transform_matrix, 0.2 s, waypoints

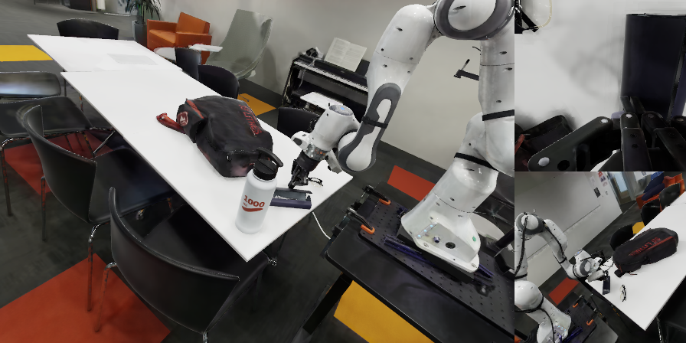R 437 76 62, 17 -2 -99, -72 68 -13, 1. Camera 176 840 624, 40 -72 -57, -76 -61 23
matrix: -0.677 -0.717 0.166 0.437 -0.729 0.685 -0.017 0.076 -0.101 -0.132 -0.986 0.062; gripper: 0.001

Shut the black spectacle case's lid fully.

matrix: -0.688 -0.707 0.160 0.417 -0.718 0.696 -0.012 0.089 -0.103 -0.124 -0.987 0.058; gripper: 0.000
